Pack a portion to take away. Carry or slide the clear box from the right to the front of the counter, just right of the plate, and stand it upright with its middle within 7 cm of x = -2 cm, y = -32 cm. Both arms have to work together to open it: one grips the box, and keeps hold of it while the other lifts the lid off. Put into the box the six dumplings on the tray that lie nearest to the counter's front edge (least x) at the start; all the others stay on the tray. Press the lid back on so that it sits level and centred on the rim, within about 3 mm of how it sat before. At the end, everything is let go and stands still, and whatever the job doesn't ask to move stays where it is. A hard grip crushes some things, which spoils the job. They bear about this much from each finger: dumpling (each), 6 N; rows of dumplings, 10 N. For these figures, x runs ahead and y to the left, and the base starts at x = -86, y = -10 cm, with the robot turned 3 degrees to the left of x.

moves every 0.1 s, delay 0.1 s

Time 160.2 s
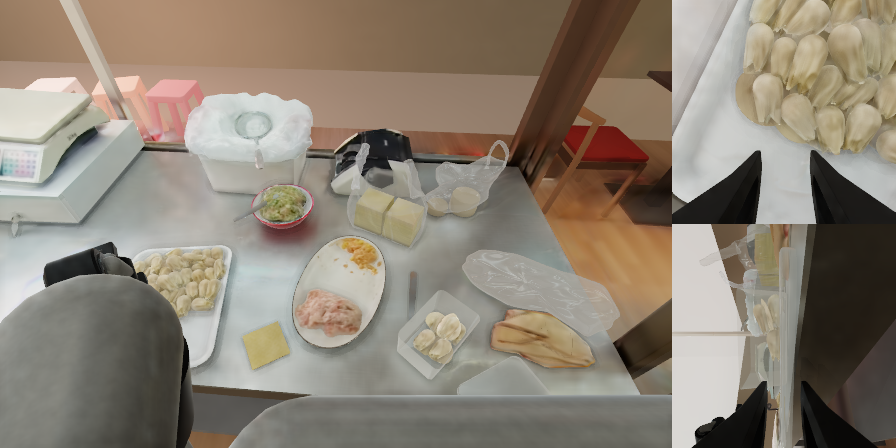C545 R586669292459501591499600499020e557609215 L398651338478591536585500553030e453606258

L491508505
L491511507
L492514505
L496507504
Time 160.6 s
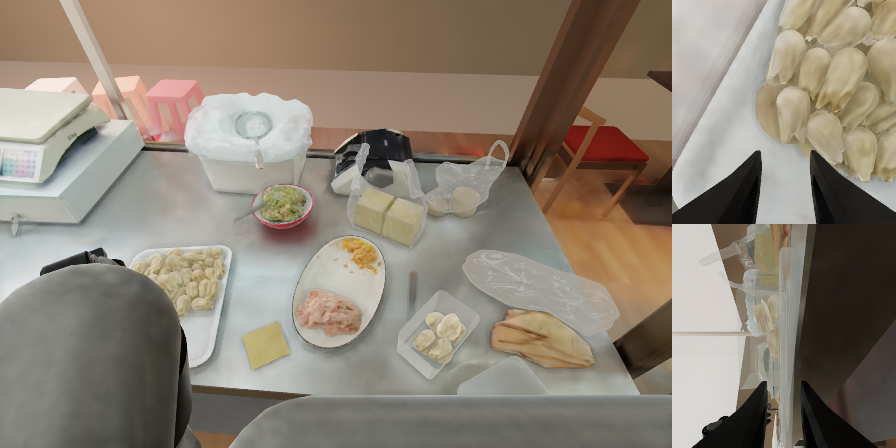C545 R586669292459501591499600499020e557609215 L391657338476591533582501558030e452604262

L500505507
L501505507
L501507506
L501506505
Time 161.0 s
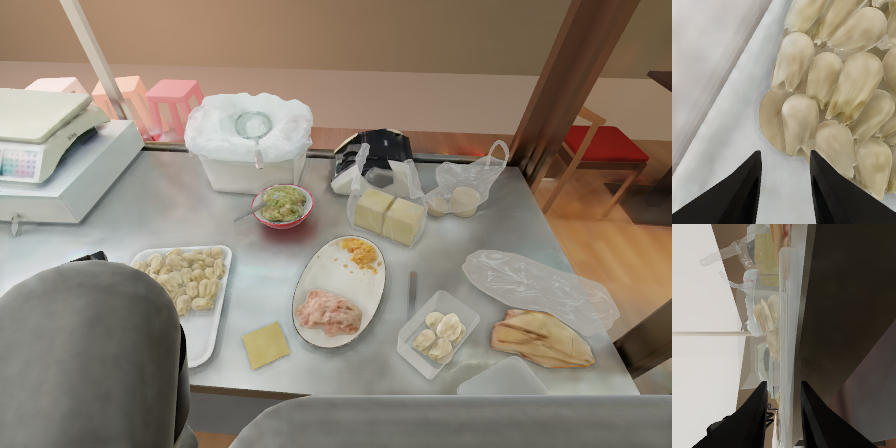C545 R586669292459501591499600499020e557609215 L390660339476591533582501557030e451603263

L501505506
L501505506
L501506506
L502503504
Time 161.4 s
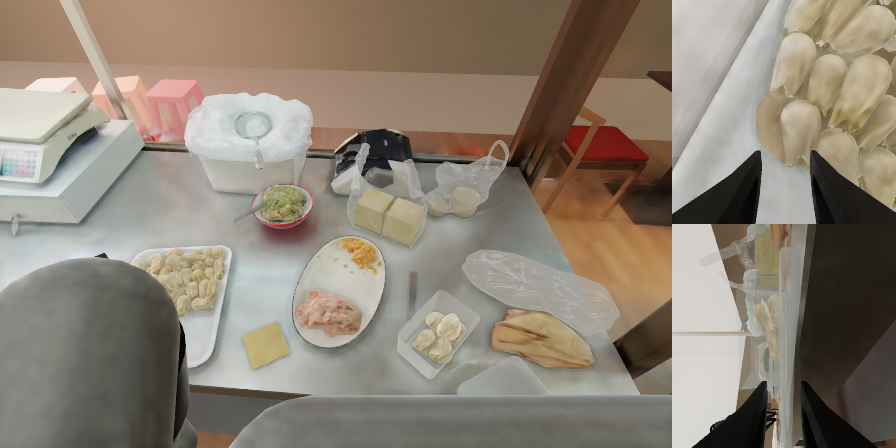C545 R586669292459501591499600499020e557609215 L390662340476591533582501557030e451603264

L502500504
L503499504
L503498504
L503499503
L503499502
